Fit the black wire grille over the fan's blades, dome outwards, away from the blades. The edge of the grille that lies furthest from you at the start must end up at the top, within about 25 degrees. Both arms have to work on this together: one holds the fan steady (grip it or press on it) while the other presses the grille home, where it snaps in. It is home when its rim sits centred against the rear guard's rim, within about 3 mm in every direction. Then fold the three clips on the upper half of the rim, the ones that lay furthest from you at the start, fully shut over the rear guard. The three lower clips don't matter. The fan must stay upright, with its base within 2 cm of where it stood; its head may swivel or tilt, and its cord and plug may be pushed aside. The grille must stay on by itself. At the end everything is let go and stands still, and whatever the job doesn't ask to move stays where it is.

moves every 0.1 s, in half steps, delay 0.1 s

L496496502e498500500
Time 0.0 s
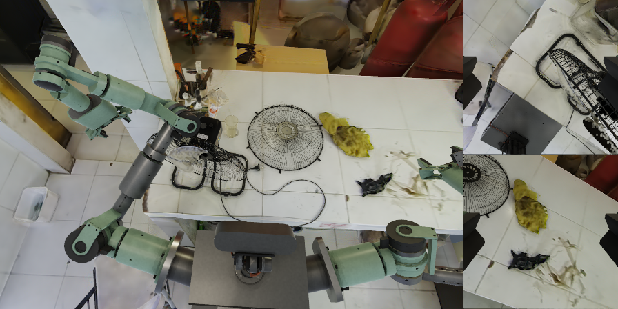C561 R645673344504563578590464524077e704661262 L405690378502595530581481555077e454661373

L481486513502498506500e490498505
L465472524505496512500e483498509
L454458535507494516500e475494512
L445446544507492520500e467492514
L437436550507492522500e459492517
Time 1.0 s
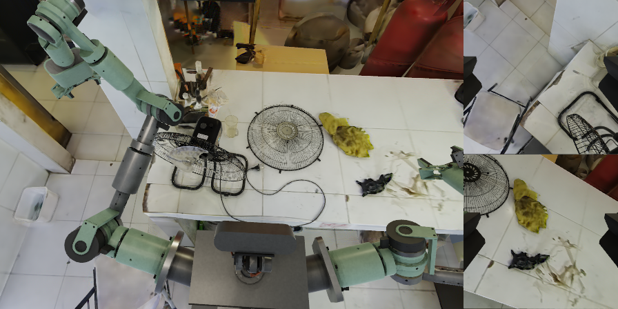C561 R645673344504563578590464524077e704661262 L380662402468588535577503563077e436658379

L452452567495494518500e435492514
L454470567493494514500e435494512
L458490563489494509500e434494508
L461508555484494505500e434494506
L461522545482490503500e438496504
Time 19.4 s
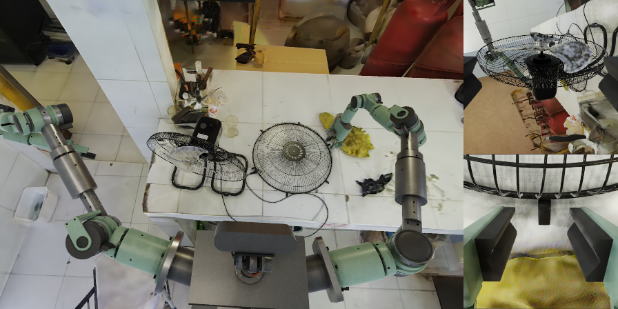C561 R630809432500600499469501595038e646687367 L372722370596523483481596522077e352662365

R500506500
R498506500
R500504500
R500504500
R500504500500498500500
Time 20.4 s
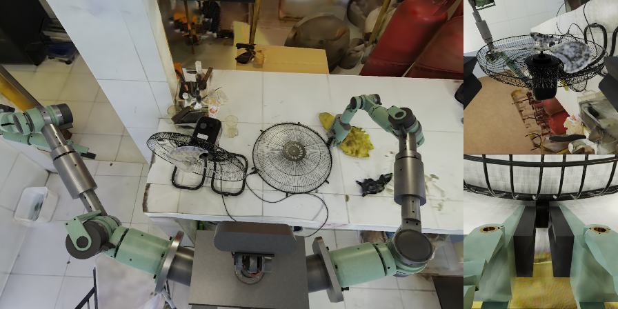C561 R630811432500600500469500595010e646688367 L372722370596523483481596522077e352662365

R500500500500500500491
R500500500500500500491
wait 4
R494478504500498500491e502486500
R479420513500490502491e498452500
R461346523500480502491e494408496
R453288521502472502491e491378489
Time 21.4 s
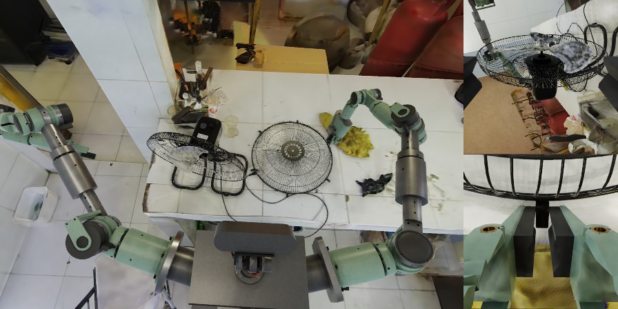C561 R627800433500600499464501593010e645681367 L372722370596523483481596522077e352662365

R450250503502466502491e494360474
R457234481502466502491e495356460
R465240460502466500491e497362448
R477272447502470498491e498382444
R487326447502478498492e501410450
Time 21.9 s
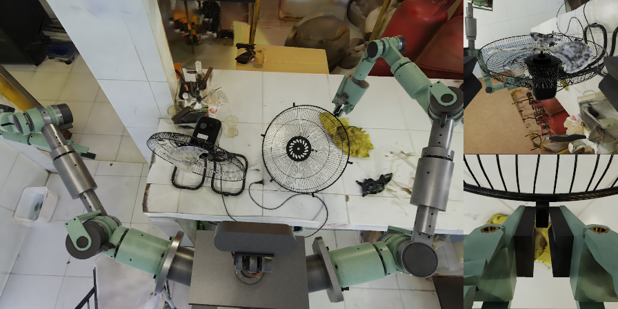C561 R615735428499600499438500578009e644648359 L372722370596523483481596522077e352662365

R494400464502488500492e504448466
R497460488e503480486
R500492498
hold
hold
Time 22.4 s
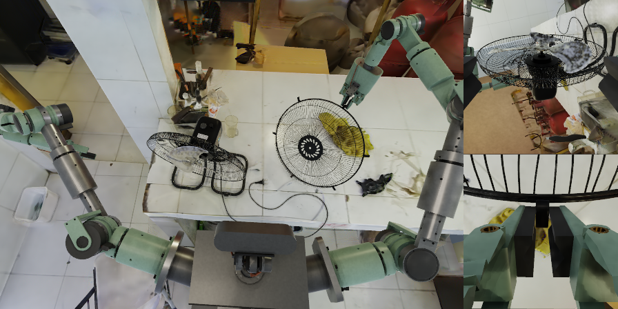C561 R614716422500600500431500573009e644637352 L372722370596523483481596522077e352662365

hold
R493496490500494500492
R487494481500490500492
R485492479500488500492
R485490479500488500492
R485492479500486500492
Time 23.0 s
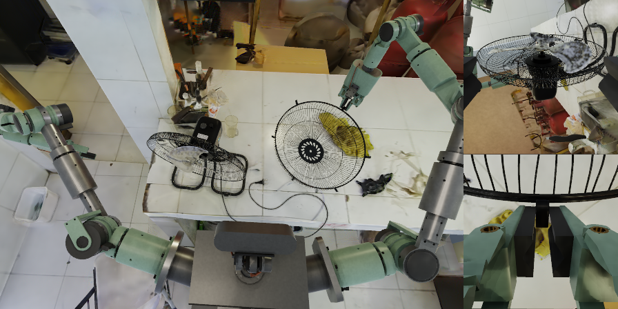C561 R612715419500600500427500568009e645635350 L372722370596523483481596522077e352662365

R485492481500486500492
R485492481500488500492
R485492479500488500492
R485492479500488500492
R485490479500488500492
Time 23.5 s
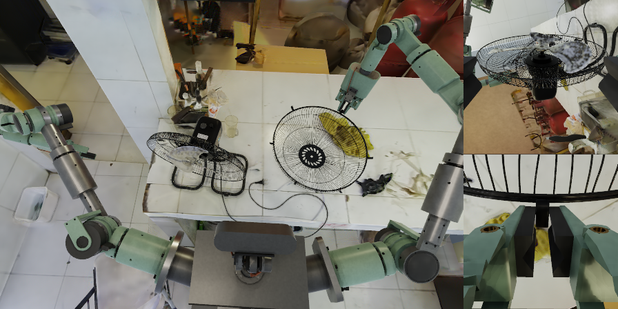C561 R607713413500600500419500558009e647632348 L372722370596523483481596522077e352662365

R484492477500488500491
R485492479500488500491
R485492479500488500491
R485492479500486500491
R485490479500486500491
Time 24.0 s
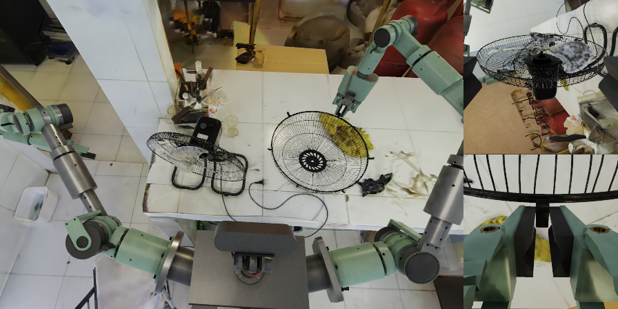C561 R603711407500600500413500549010e648630345 L372722370596523483481596522077e352662365

R485492479500488500491
R485492479500488500491
R485492479500488500491
R487492479500488500491
R487492479500488500491
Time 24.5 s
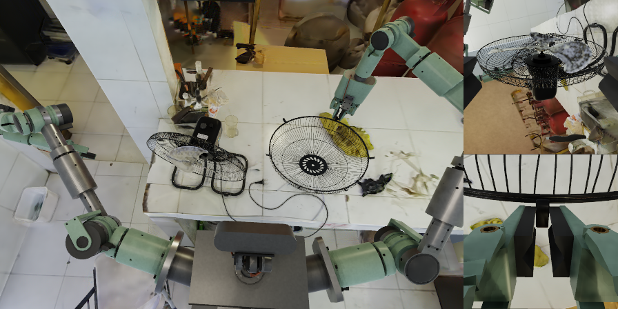C561 R598708401499600500408499539010e648628343 L372722370596523483481596522077e352662365

R486494477500488500491
R486494477500488500491
R486492477500488500491
R486492477500488500491
R488494477500490498491
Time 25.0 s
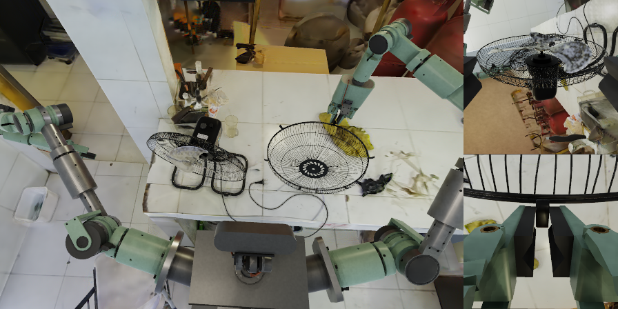C561 R595706396499600500405499530010e649626341 L372722370596523483481596522077e352662365

R488496477500490500491
R490496477500490500491
R490496475500492500491
R488496473500490500491
R490496477500490500491
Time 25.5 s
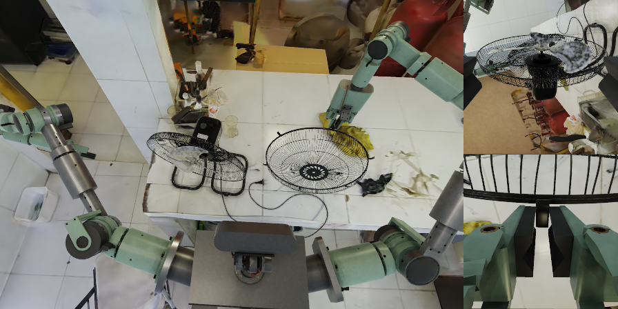C561 R592705389499600500402499521010e650624339 L372722370596523483481596522077e352662365

R492496476500490500491
R492498474500492500491
R492498474500492500491
R492498474500490500491
R492498474500490500491
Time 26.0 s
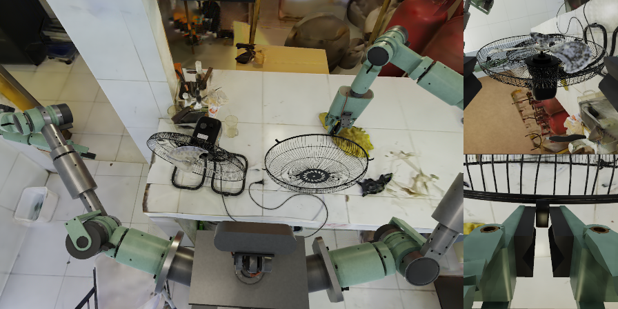C561 R590704382499600500401499513010e651623336 L372722370596523483481596522077e352662365

R492498474500492500491
R496498474500492500491
R498498474500492500491
R498500474500492500491
R498500472500492500491
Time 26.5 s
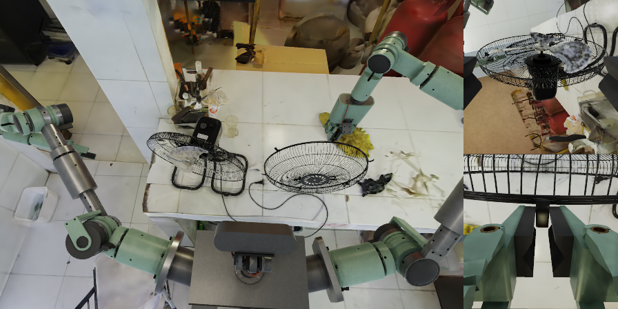C561 R588703375499600500400499505010e653622334 L372722370596523483481596522077e352662365

R498500472500492500491
R498500476500492498491
R498500476500492500491
R498500474500494500491
R498498474500494500491
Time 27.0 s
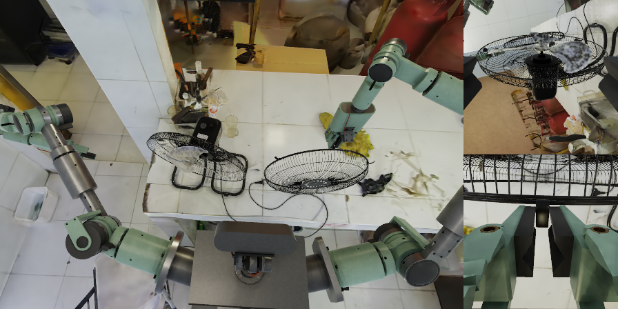C561 R587703368499600500400499498010e655621332 L372722370596523483481596522077e352662365

R496498472500492500491
R494500472500494500491
R497500480500496500491
R491498483498496502491
R485496479
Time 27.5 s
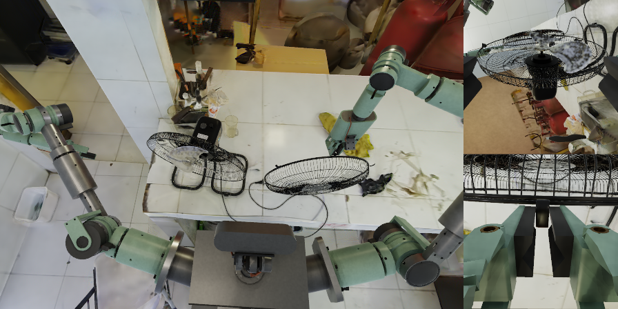C561 R587704361500600499400500493010e656620330 L372722370596523483481596522077e352662365

R483496477
R483498477498498502491
R483498477
R487498485498498502491
R485498487
